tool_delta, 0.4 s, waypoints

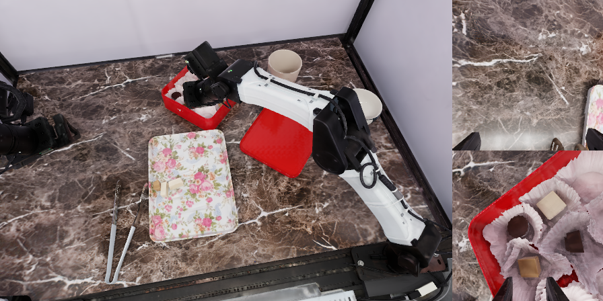R -98 653 530, -48 77 42, 86 32 40, 31. L -387 575 336, 13 88 46, 91 -29 29, 95. Camera 716, 0 88 48, 100 0 0

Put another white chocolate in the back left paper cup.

R533481454508508492499 L500500500500500500500
